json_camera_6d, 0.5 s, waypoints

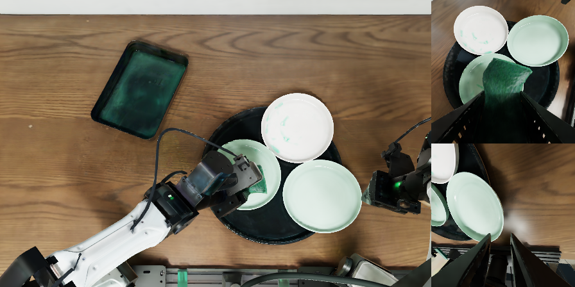R 349 124 797, -19 31 93, 95 28 10, 31. L 54 92 810, 60 -5 80, 47 83 -29, 53. Camera 905, -1 -33 -94
{"right": {"position": [0.349, 0.124, 0.797], "rotation": [0.232, -0.907, 0.352, 0.955, 0.281, 0.096], "gripper": 0.031}, "left": {"position": [0.054, 0.092, 0.810], "rotation": [0.654, -0.548, -0.521, 0.466, 0.835, -0.294], "gripper": 0.053}}

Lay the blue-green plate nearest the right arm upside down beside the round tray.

{"right": {"position": [0.344, 0.116, 0.792], "rotation": [0.266, -0.903, 0.338, 0.935, 0.327, 0.139], "gripper": 0.032}, "left": {"position": [0.054, 0.092, 0.810], "rotation": [0.654, -0.549, -0.521, 0.465, 0.834, -0.295], "gripper": 0.049}}
